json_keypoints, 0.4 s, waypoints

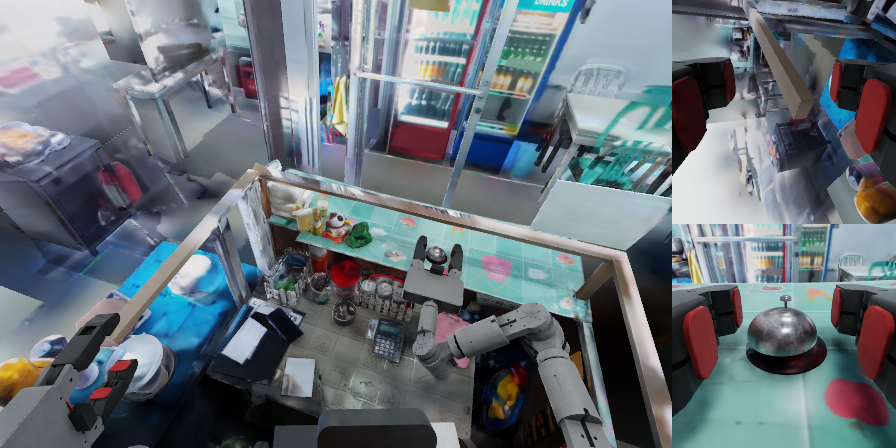R 729 -342 297, 93 -34 -16, -35 -94 -1, 106. L 255 515 539, 93 3 -36, -36 0 -93, 106. Camera -79 59 1241, 70 -2 -71, -2 -100 1
{"right": {"points": [618.0, -300.6, 316.1, 751.1, -282.8, 297.2, 707.0, -400.9, 296.5]}, "left": {"points": [143.0, 511.4, 582.1, 232.0, 515.0, 480.0, 277.6, 515.2, 597.4]}}

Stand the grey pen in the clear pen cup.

{"right": {"points": [584.7, -248.0, 370.8, 715.9, -223.2, 347.8, 679.0, -343.6, 352.9]}, "left": {"points": [143.0, 511.4, 582.2, 231.9, 515.0, 480.0, 277.6, 515.2, 597.4]}}
